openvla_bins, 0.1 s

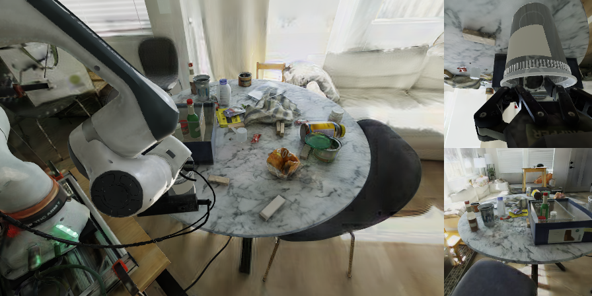R -144 48 616, 0 -4 100, -100 7 0, 42. Camera 576, -6 -73 -68

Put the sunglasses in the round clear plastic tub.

128 128 128 128 128 128 170
